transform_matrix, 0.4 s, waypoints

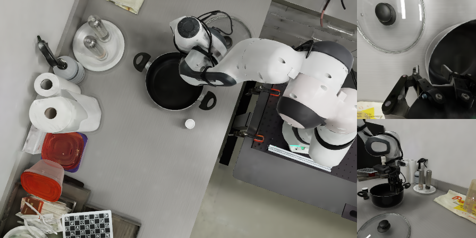R 535 -131 128, -2 0 -100, -1 100 0, 54. Camera 461 186 1487, 1 -4 -100, -94 -34 0
matrix: -1.000 -0.007 -0.019 0.535 -0.007 1.000 -0.004 -0.131 0.019 -0.004 -1.000 0.128; gripper: 0.054

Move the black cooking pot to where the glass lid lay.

matrix: -1.000 -0.003 -0.006 0.543 -0.003 1.000 -0.002 -0.133 0.006 -0.002 -1.000 0.081
